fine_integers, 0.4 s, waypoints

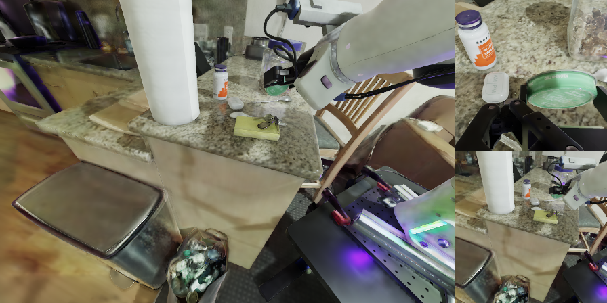R 426 229 95, 84 -19 -51, -25 -97 -5, 71. Camera 97 570 238, 64 -38 -66, -47 -88 6
42635,22852,9472,26419,-3722,15054,7097

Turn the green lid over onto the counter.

41919,17165,6631,24911,-4922,14787,3085
